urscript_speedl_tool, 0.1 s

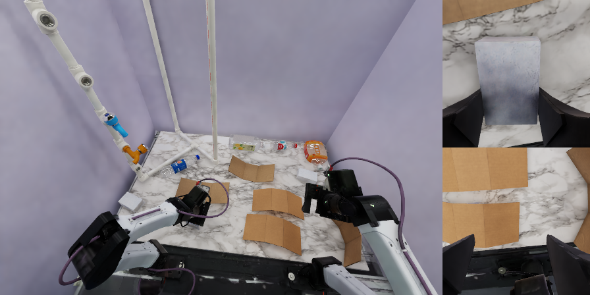R 366 640 288, 9 85 52, 97 3 -22, 89. L -103 823 333, 15 89 44, 94 1 -33, 61. Camera 851, 1 73 69, 100 -2 0

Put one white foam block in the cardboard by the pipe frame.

speedl(in_tool([0.000, 0.000, 0.000, 0.00, 0.00, 0.00]), a=5) # right
rq_move(0) # right
speedl(in_tool([0.037, 0.001, -0.068, 0.00, 0.03, 0.02]), a=5) # left
rq_move(102) # left
